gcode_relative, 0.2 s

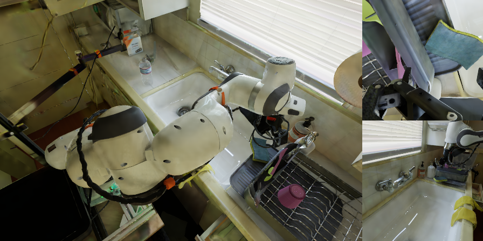R 587 -347 365, 8 -26 -96, 35 91 -21, 88. Camera 60 -463 1006, 36 50 -79, 81 -59 0

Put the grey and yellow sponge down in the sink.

G91 G1 X11.1 Y13.6 Z-23.8 A-0.6 B4.3 C9.5 S88.0
